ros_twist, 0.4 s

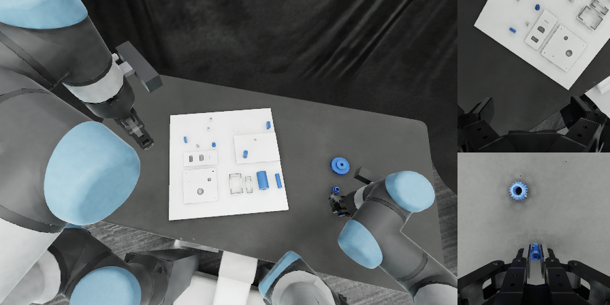R 297 -289 48, 0 1 -100, -34 -94 -1, 11. L 333 261 323, 0 2 -100, -64 -77 -2, 85. Camera 143 26 758, 37 7 -93, 18 -98 0

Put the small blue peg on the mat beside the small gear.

right_twist: {linear: {x: 0.000, y: -0.002, z: -0.011}, angular: {x: 0.00, y: 0.00, z: 0.00}}
right_gripper: {position: 0.000}
left_twist: {linear: {x: 0.000, y: 0.000, z: 0.000}, angular: {x: 0.00, y: 0.00, z: 0.00}}
left_gripper: {position: 0.085}
